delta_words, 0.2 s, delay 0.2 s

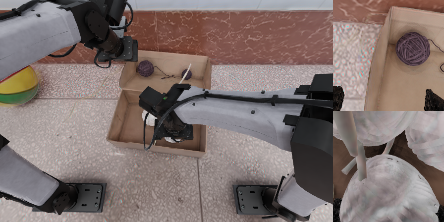R 20 540 152, 2 100 -1, 100 -2 -2, 80. L -153 397 391, 1 88 48, 100 0 -2, 76. Camera 588, -1 91 42, 100 1 0

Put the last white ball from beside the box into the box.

R up 101 near 1 tipaway 0 open 1 L open 1
